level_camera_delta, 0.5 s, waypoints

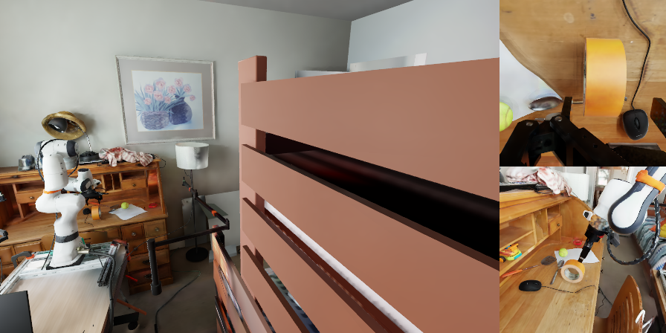R -1265 859 1898, -13 94 32, -92 0 -38, 79. Camera 1016, 0 28 96, 100 0 0

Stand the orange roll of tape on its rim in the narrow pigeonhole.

R491556522500501500501
